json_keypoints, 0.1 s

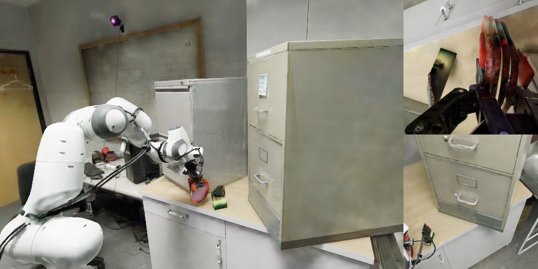R 697 44 133, 31 -12 -94, 32 95 -2, 25. Camera -170 -598 659, 80 55 -23, 56 -83 -5
{"arm": {"points": [659.7, 59.0, 246.2, 689.6, 23.0, 133.5, 703.9, 65.8, 132.6]}}

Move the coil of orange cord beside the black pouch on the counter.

{"arm": {"points": [666.9, 48.9, 223.3, 706.9, 26.3, 112.0, 712.6, 45.5, 111.9]}}
